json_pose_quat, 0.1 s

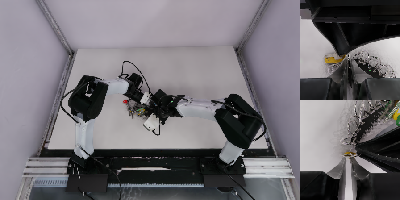R 276 -34 44, 23 32 -92, 56 73 40, 3. L 287 -6 43, -38 -85 -36, -87 46 -17, 2. Camera -115 -1 853, 49 3 -87, 0 -100 -3
{"right": {"position": [0.276, -0.034, 0.044], "rotation": [0.059, 0.312, 0.928, 0.194], "gripper": 0.003}, "left": {"position": [0.287, -0.006, 0.043], "rotation": [0.444, 0.382, -0.731, 0.350], "gripper": 0.002}}

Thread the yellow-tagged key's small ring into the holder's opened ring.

{"right": {"position": [0.275, -0.032, 0.044], "rotation": [0.060, 0.311, 0.928, 0.194], "gripper": 0.000}, "left": {"rotation": [0.444, 0.382, -0.732, 0.349], "gripper": 0.000}}
